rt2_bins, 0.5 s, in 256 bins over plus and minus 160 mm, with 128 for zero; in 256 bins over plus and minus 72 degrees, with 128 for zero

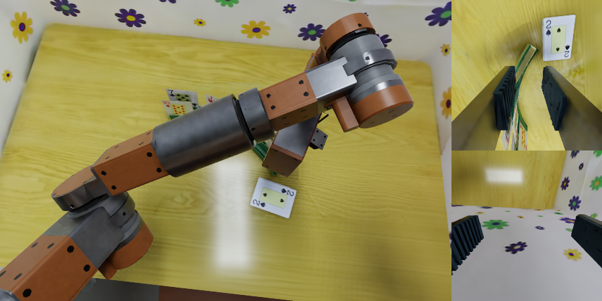R 381 -362 429, 29 1 -96, 96 1 29, 88. L 456 -45 137, -3 1 -100, -90 43 3, 24. Camera 282 67 664, 29 -1 -96, -1 -100 1

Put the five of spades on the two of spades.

0 128 128 128 128 128 128 0 130 126 125 127 126 90 185
